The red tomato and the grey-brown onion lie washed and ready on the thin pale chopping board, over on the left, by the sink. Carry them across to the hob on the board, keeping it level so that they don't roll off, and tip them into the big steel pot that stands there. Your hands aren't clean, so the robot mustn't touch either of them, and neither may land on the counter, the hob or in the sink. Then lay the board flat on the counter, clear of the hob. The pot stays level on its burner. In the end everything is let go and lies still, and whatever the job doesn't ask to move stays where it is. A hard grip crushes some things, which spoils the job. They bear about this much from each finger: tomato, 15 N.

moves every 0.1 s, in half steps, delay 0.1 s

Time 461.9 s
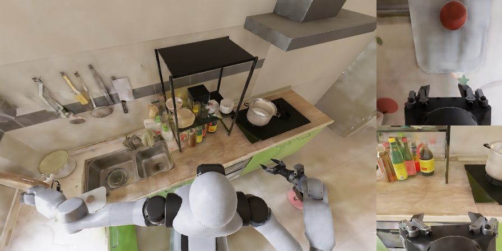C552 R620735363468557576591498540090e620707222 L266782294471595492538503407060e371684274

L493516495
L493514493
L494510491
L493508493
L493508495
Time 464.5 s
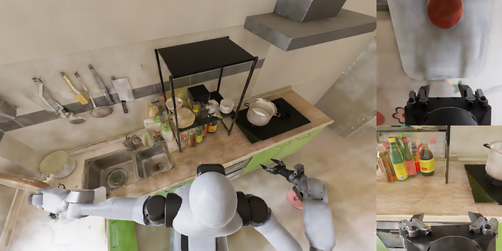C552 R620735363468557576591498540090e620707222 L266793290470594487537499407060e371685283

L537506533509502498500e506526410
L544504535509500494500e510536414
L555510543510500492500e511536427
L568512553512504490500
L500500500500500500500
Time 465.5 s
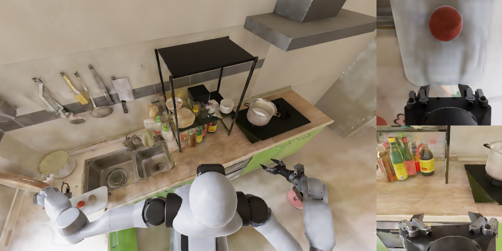C552 R620735363468557576591498540090e620707222 L273792292470595488539500408061e372689265

hold
hold
hold
L502496498
L502492498
L504472501500500498500e502502488
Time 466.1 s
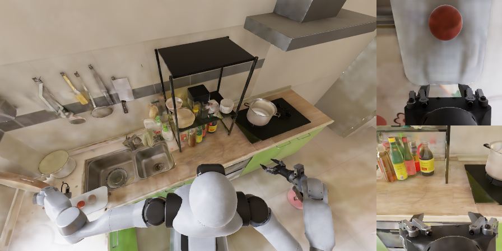C552 R620735363468557576591498540090e620707222 L273791292470595488539500408060e372689265

L506454503
L512446512503500496500
L523444518505500493500
L532446524508502489495
L540450526508502487495
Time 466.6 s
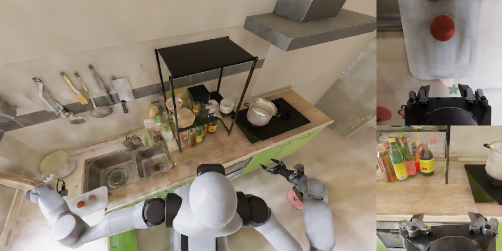C552 R620735363468557576591498540090e620707222 L277779293474596488539499408060e373690260

L546460529509500485493
L549466533511500484495
L555480530511502482494
L560490529510502481495e502482490
L562496530510500481493e501474494
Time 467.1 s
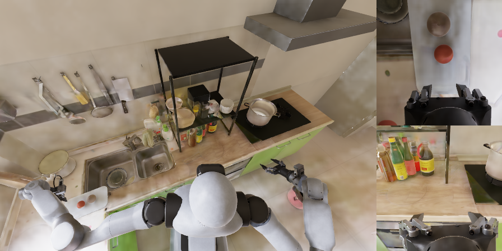C552 R620735363468557576591498540090e620707222 L290771300490599496538500408051e374691256

L559498521506500481495
L561498523506502479494
L560498525508502479500
L562498530510502479493e501478496
L562498528510500479495e501472496
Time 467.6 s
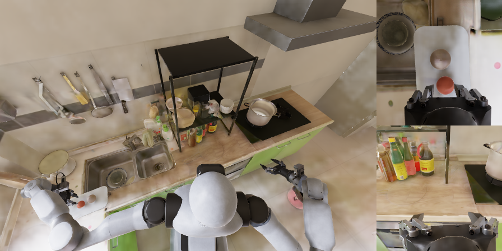C552 R620735363468557576591498540090e620707222 L307771308509600504538500407042e374687255

L560500517506500481495
L561500521506500481500
L535500510504500489500
L527508507501502494500
L534514514503500494500
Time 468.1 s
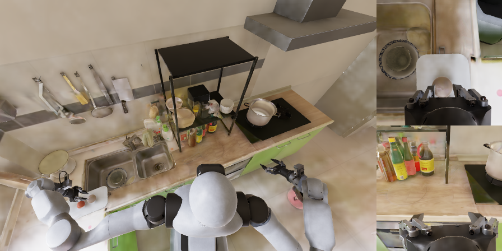C552 R620735363468557576591498540090e620707222 L320771313524597509538500407037e375683255

L536516515501500494500
L521508506
L515508505
L515512505
L516512503
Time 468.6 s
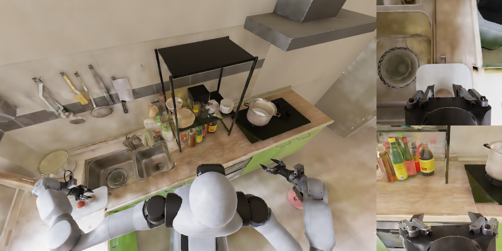C552 R620735363468557576591498540090e620707222 L326773316526596510538500407037e375683253

L514510503
L510510502
L510508502
L508508499
L508508499
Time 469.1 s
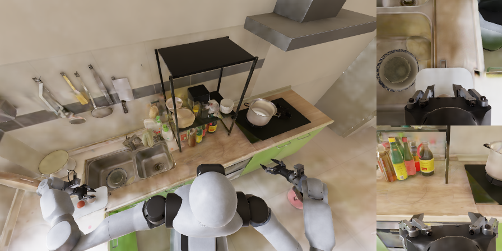C552 R620735363468557576591498540090e620707222 L329776318527596510538500407037e375683252

L508508499
L504504499
hold
hold
hold
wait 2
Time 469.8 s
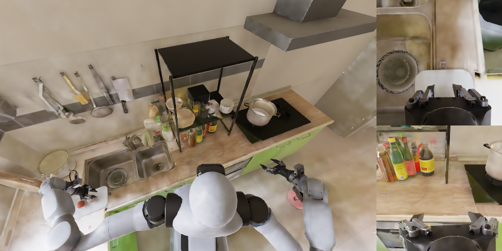C552 R620735363468557576591498540090e620707222 L331777318527596510538499407037e376683252

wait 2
L508506503
L513512506
L530526512502502500500
L544538516
L550542515
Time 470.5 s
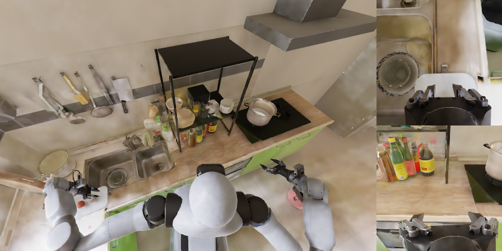C552 R620735363468557576591498540090e620707222 L334780320526596512538501408037e376682251

L544536514
L531526508
L522524504
L516526503
L514524503e500514502
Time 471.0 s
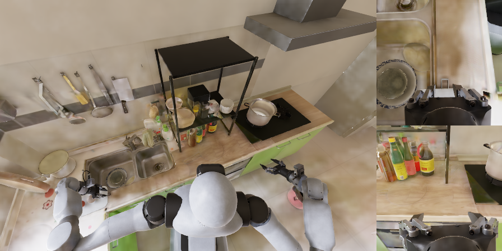C552 R620735363468557576591498540090e620707222 L342788323526596512538501407037e376682250

L509514504e500514500
L507508507
L503510505
L503510505
L503508505
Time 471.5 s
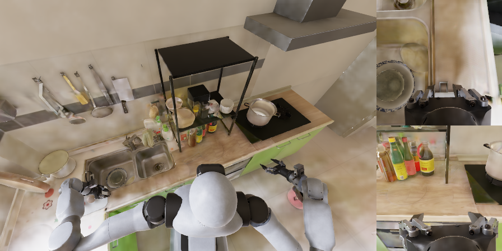C552 R620735363468557576591498540090e620707222 L344792323526596511537500407037e376684250

L501504504
L501502504500502500482
L501500504502502500482
L499500504502500500469
L500500502500500500478
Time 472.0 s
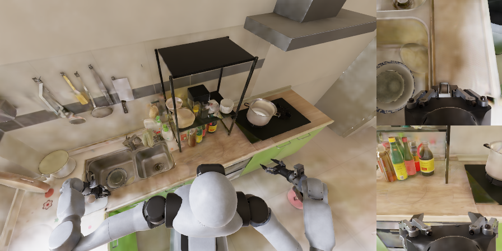C552 R620735363468557576591498540090e620707222 L344793323526596511537501407020e376684251

L500500502500500500483
L500500502500500500483
L500498502500500500483
L500496502
L500492502
L500488502
L500490502
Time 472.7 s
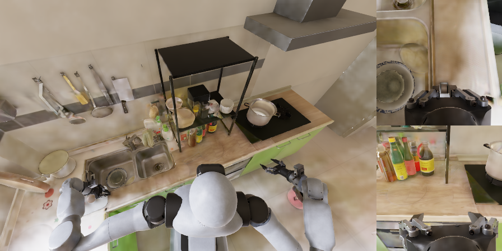C552 R620735363468557576591498540090e620707222 L344792323526596511537500407018e376684250

L500494502
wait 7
L502500500
L509500504
L515498505
L521498508
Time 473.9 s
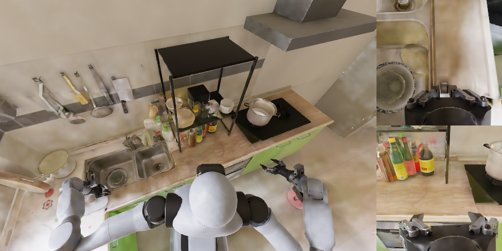C552 R620735363468557576591498540090e620707222 L345791323526596511537501407018e376684250

L525498509
L532498512
L536500513
L544500514500504498490
L548500515
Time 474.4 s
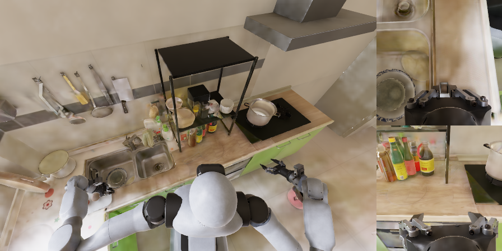C552 R620735363468557576591498540090e620707222 L352791326526596511537501407018e377684248

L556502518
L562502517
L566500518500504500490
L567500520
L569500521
